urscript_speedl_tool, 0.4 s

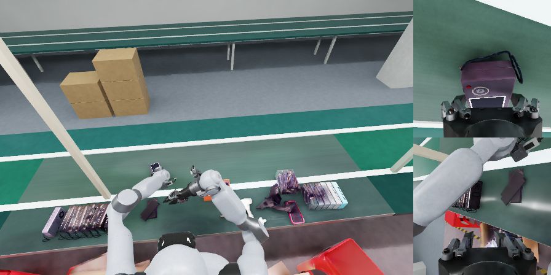R -226 986 505, -77 64 -5, 62 77 16, 40. L -394 1248 881, -33 72 61, -90 -4 -44, 78. Camera 1282, -2 71 71, 100 2 0

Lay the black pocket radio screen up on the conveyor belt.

speedl(in_tool([0.000, 0.000, 0.000, 0.00, 0.00, 0.00]), a=5) # right
rq_move(141) # right
speedl(in_tool([0.017, -0.001, 0.017, 0.00, 0.00, 0.00]), a=5) # left
rq_move(152) # left
